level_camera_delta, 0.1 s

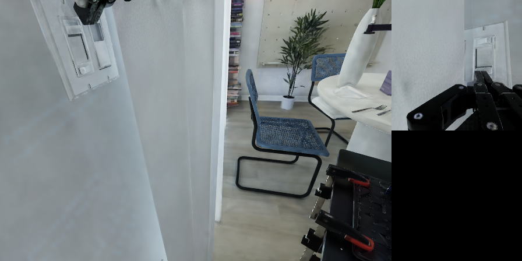R -119 -9 248, -67 55 49, -59 0 -81, 0. Camera 433, -1 52 86, 100 2 0

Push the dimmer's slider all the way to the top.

R548486463500500501501
